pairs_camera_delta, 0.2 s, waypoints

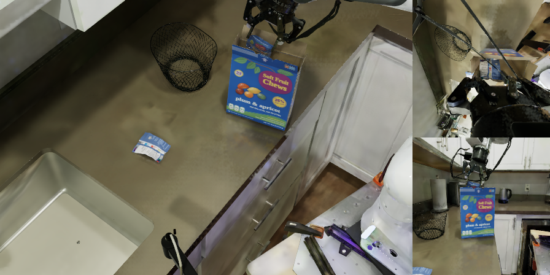R 132 -231 1325, -30 60 74, 88 47 -2, 62. Camera 1202, 0 -58 -81

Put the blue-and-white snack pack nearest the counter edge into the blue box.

position x=-3 y=+36 z=+45 rotation rx=+0.8 ry=+0.0 rz=-0.7 grip=-35
